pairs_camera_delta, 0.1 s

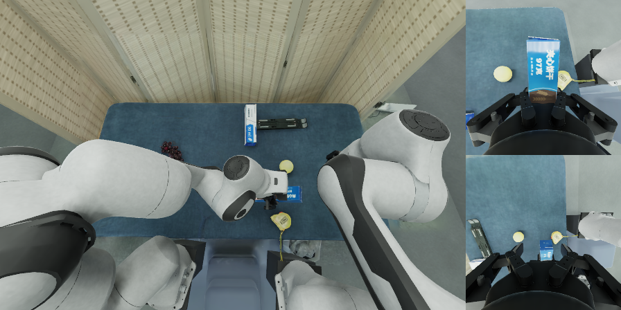R 288 89 587, -2 42 91, -14 90 -42, 85. L 162 153 728, 47 37 80, -10 92 -38, 49. Camera 874, -1 -38 -93

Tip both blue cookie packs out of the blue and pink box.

L: position x=-36 y=+11 z=+15 rotation rx=+0.4 ry=-7.8 rz=+1.0 grip=-1
